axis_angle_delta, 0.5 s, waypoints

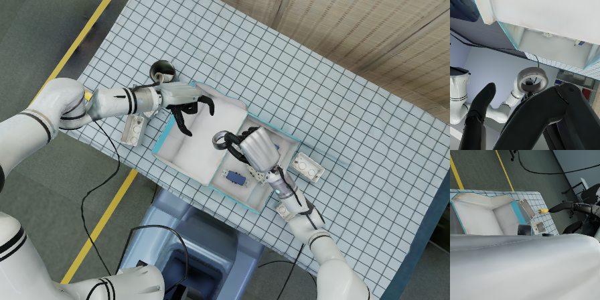R 405 82 229, -32 82 -46, 45 56 69, 17, tips -17 95 112, -35 112 137, -31 78 85, -43 79 67, -60 77 59. L 419 176 229, -39 -80 -45, 91 -25 -34, 80, tips 14 80 135, 27 146 147, 30 81 88, 41 81 70, 55 84 57. Camera 346 61 905, 6 3 -100, 45 -90 0

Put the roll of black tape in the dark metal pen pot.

right position: 0.0 0.0 0.0; gripper: 0.0; thumb: 0.0 0.0 0.0; index: 0.0 0.0 0.0
left position: 0.7 -4.8 1.6; rotation: -0.93 0.37 -0.06 6.4; gripper: 8.6; thumb: 0.0 0.1 -0.1; index: 0.0 0.0 0.0
